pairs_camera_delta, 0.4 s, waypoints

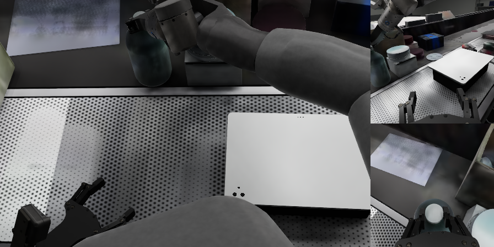R -92 -219 1024, -32 -23 92, 87 -45 19, 30. L -118 124 811, 71 -58 38, 70 58 -42, 71. Camera 948, -9 -52 -85

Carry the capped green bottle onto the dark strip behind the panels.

R: position x=+4 y=-23 z=+24 rotation rx=+0.6 ry=+0.7 rz=+1.1 grip=-11 | L: position x=+0 y=+0 z=+0 grip=+2
